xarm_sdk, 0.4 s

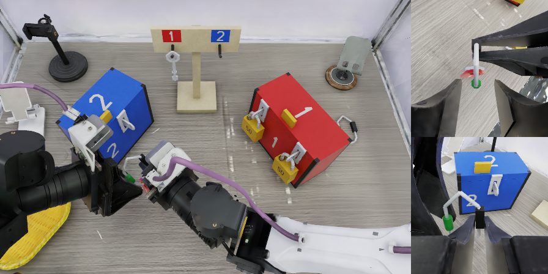R 234 93 202, 71 70 -6, 71 -70 11, 10. L 207 129 183, 48 -73 -48, -69 -65 31, 44. Camera 5 0 720, 48 -2 -88, -1 -100 2
right.set_servo_cartesian([233.7, 93.3, 201.8, 116.8, -82.9, 108.2])
right.set_gripper_position(100)
left.set_servo_cartesian([207.3, 129.0, 182.9, 146.9, -55.2, -18.3])
left.set_gripper_position(431)

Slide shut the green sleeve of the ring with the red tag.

right.set_servo_cartesian([223.9, 85.5, 207.3, 104.2, -84.9, 121.3])
right.set_gripper_position(0)
left.set_servo_cartesian([187.6, 156.3, 186.9, 147.9, -55.9, -17.5])
left.set_gripper_position(295)
